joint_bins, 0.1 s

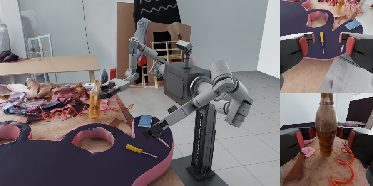R joints 34 72 73 121 -52 -86 6, 687 -234 194, 89 45 -11, 45 -89 -3, 55. L joints -45 28 14 -47 -136 107 57, 552 474 237, 32 -66 -68, -90 -44 0, 106. Torso joints 574. Base. Head 0 35. Camera 1038 1457 831, -36 -87 -34, -92 38 0

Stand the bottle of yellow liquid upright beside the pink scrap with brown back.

132 118 115 113 93 125 144 106 128 128 128 128 128 128 128 255 128 128 128 128 128 128
